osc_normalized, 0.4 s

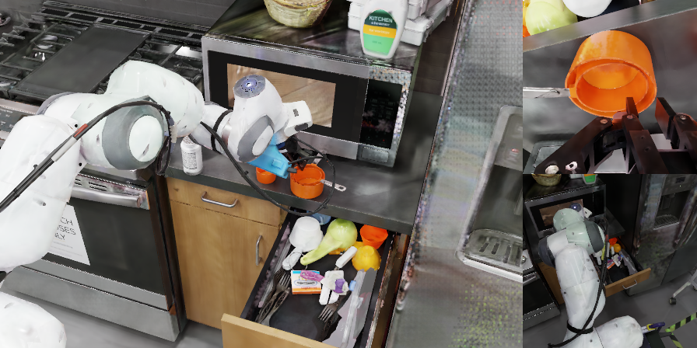R 822 -115 64, 44 -15 -88, 19 98 -8, 25. Camera -221 -540 981, 68 34 -65, 45 -89 0

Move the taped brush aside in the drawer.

[-0.106, -0.043, 0.167, 0.020, 0.017, -0.056, 0.06]
